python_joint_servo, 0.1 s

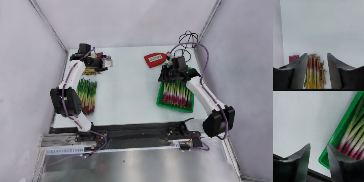R joints 17 74 65 -41 -11 18, 299 -166 192, 54 37 -75, 17 -93 -34, 34. L joints -4 99 88 -49 39 85, 421 197 200, 35 -66 -67, -89 0 -46, 41. Camera -169 13 963, 45 -1 -89, -5 -100 -1
right.servo_j([0.302, 1.293, 1.139, -0.719, -0.191, 0.317])
right.gripper.move(0.034)
left.servo_j([-0.075, 1.735, 1.543, -0.851, 0.683, 1.489])
left.gripper.move(0.041)

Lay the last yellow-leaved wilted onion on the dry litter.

left.servo_j([-0.073, 1.745, 1.547, -0.854, 0.688, 1.492])
left.gripper.move(0.042)
